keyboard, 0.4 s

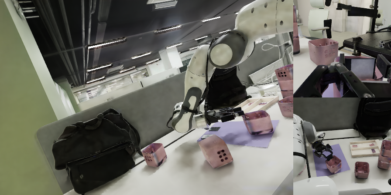R 392 281 711, 91 -1 -42, -42 -1 -91, 53. Camera 399, -3 7 100, 93 36 0

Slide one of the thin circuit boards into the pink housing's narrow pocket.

> d2 f10 s1 x40
